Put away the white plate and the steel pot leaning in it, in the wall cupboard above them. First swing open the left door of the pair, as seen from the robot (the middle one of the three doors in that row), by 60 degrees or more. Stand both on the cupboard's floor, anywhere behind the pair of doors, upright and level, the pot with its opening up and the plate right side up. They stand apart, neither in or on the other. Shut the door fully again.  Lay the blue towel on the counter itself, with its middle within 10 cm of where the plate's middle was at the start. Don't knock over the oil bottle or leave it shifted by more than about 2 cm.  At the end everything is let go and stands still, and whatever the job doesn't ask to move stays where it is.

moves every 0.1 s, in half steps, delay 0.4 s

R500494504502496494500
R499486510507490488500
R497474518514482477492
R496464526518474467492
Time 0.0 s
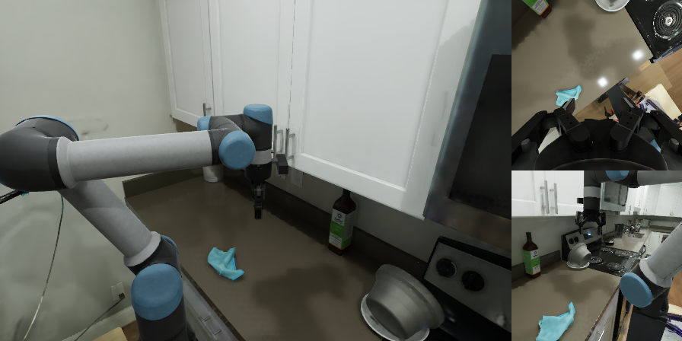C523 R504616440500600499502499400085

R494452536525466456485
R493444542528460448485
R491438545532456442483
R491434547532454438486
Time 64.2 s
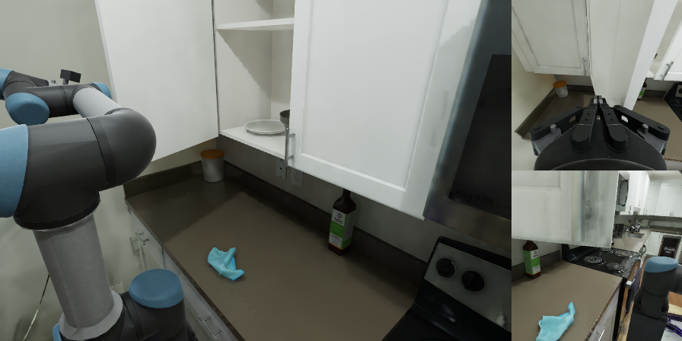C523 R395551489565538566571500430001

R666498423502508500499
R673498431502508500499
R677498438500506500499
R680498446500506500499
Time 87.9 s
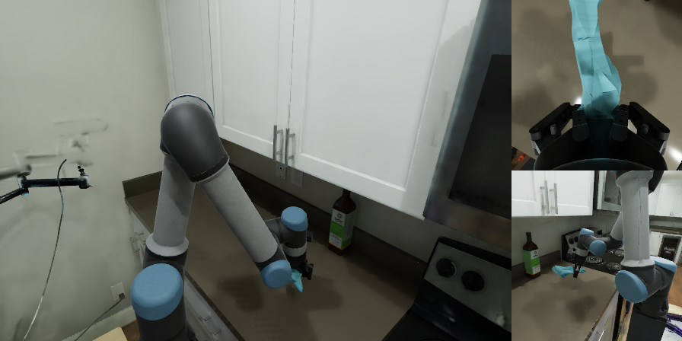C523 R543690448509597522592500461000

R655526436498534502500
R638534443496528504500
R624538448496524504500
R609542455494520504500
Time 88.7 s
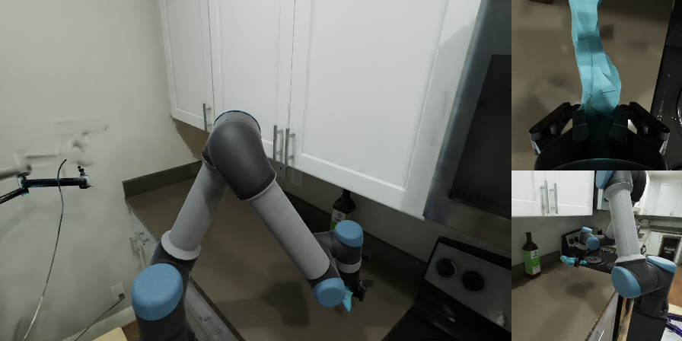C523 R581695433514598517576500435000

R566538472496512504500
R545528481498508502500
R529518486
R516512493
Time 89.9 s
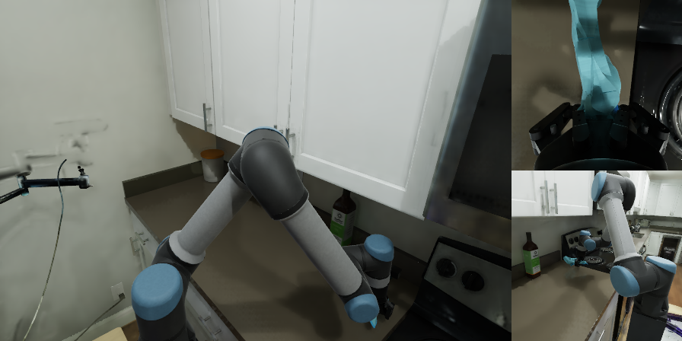C523 R598703426513598513570500428000

hold
R500500500500500500540
R498500500500500500540
R498500500500500500540
R498500500500500500540
R498500500500500500540
R500500500500500500540
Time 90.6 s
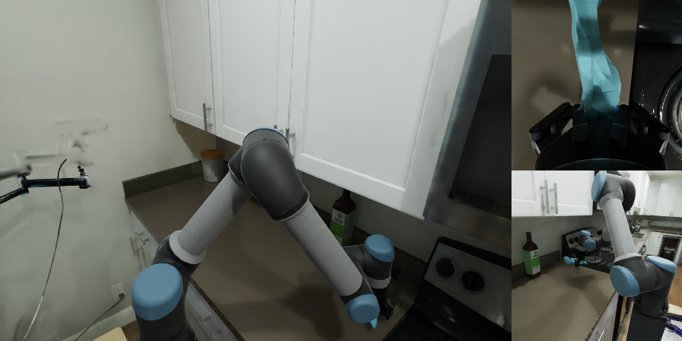C523 R598703426512598512569500428000

R500498500500500500540
R500498500500500500540
R500498500500500500540
R500498500500500500528
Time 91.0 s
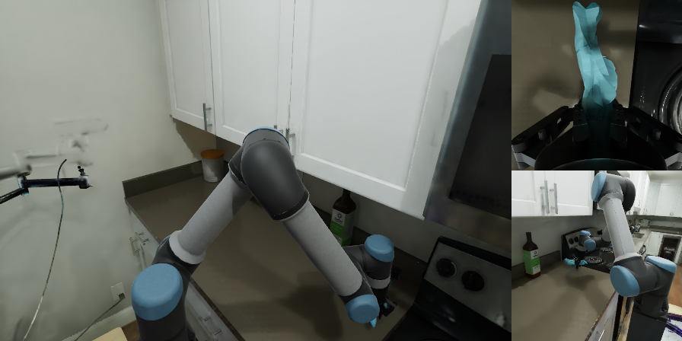C523 R597703426512598512569500428041

R500498500500500500514
R500498500500500500506
hold
hold
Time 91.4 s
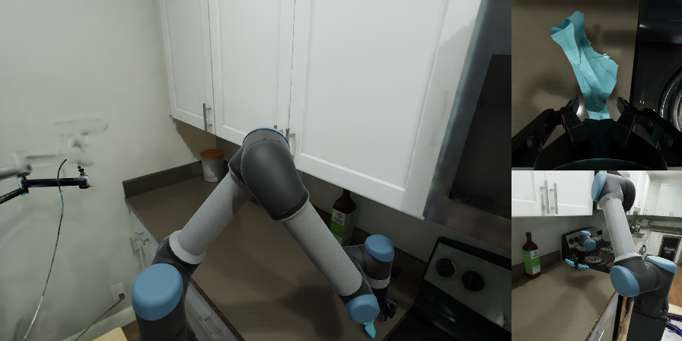C523 R597703426512598512569500428079

hold
hold
hold
hold
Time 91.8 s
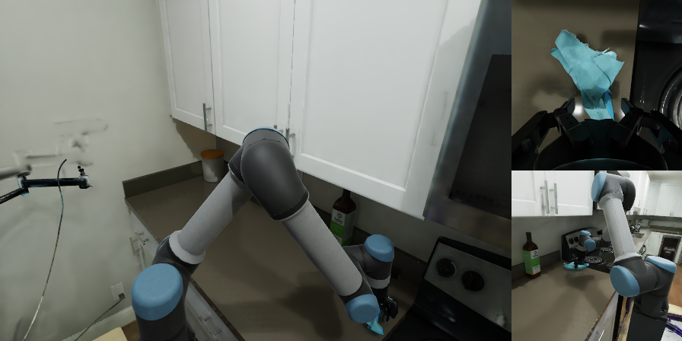C523 R597703426512598512569500428085

hold
hold
hold
R496478496
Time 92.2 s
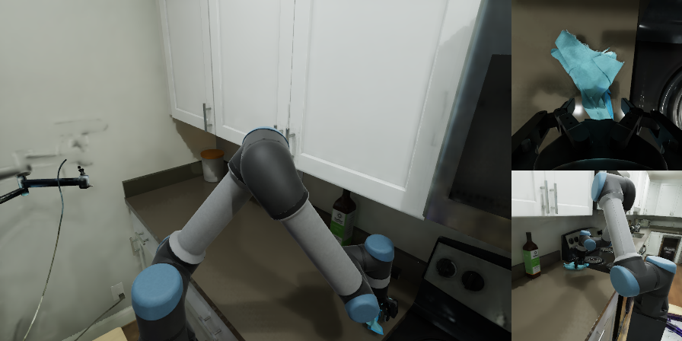C523 R597703426512598512569500428085

R494452494
R479420481502502498500
R464396470502506496500
R435396446507512490500
R409404426509520485500
R393418415511524483500
R386430410513526481500
R393444417513524481500
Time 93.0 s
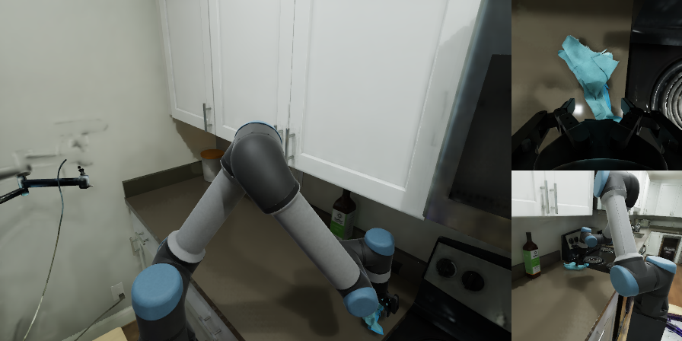C523 R595693423514598513568500427085

R403452423511522483500
R420462439509518485500
R435470450507514486500
R456480467505510490500
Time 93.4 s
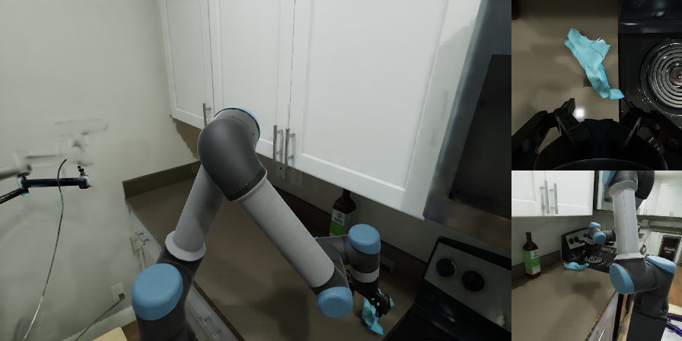C523 R582683413522596516561499420085

R473488480504506494500
R487492489
R494496496
hold
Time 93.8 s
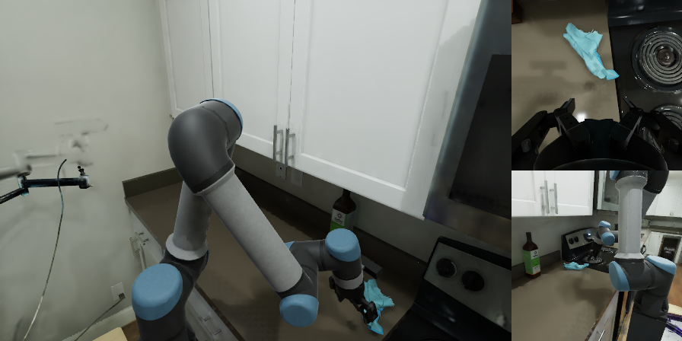C523 R573679405529594517554499416085

hold
hold
hold
hold
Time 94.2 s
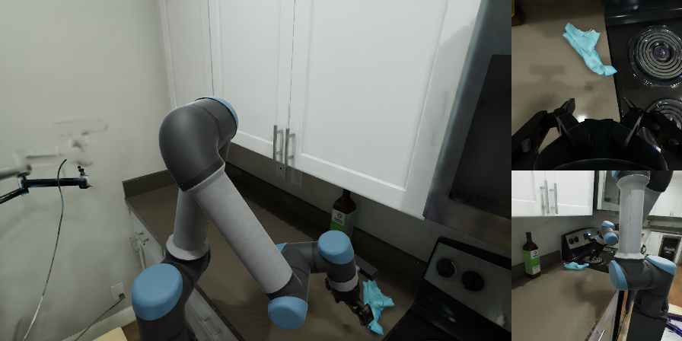C523 R571678404530594518553499415085

hold
hold
hold
hold
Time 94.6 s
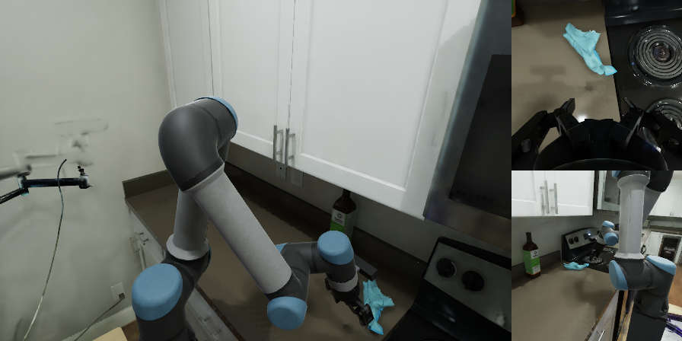C523 R571678404530594518553499415085

hold
hold
hold
hold
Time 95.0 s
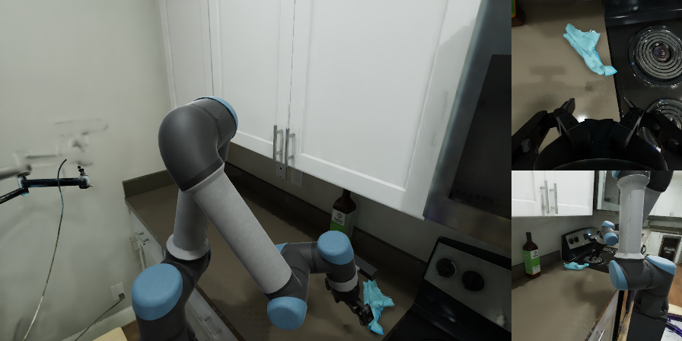C523 R571678404530593518553499415085

hold
hold
hold
hold
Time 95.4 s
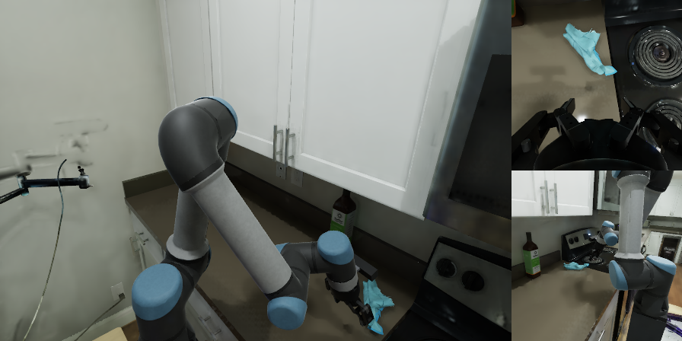C523 R571678404530593518553499415085

done
